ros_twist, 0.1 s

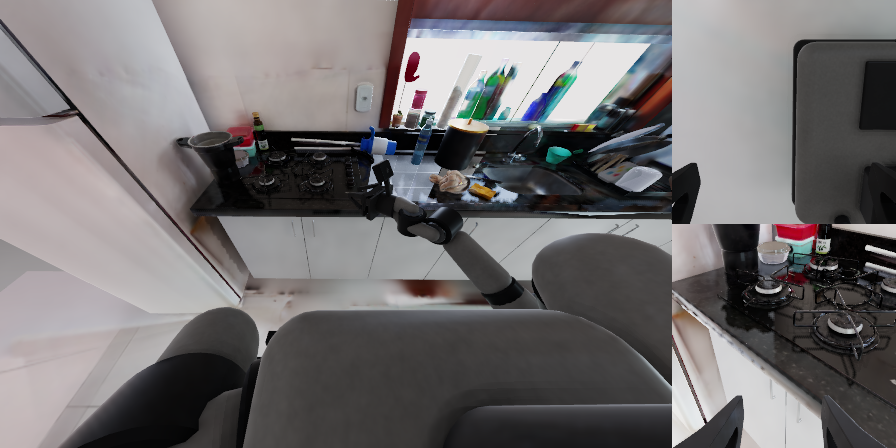R 509 -8 195, 70 69 -19, 70 -71 0, 40. L 164 265 -324, 18 1 -98, 0 -100 -1, 89. Base. Camera 60 61 526, 70 -2 -72, -1 -100 2

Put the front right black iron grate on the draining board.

right_twist: {linear: {x: 0.000, y: 0.000, z: 0.000}, angular: {x: 0.00, y: 0.00, z: 0.00}}
right_gripper: {position: 0.040}
left_twist: {linear: {x: 0.000, y: 0.000, z: 0.000}, angular: {x: 0.00, y: 0.00, z: 0.00}}
left_gripper: {position: 0.089}
cmd_vel: {linear: {x: 0.047, y: 0.020}, angular: {z: 0.00}}
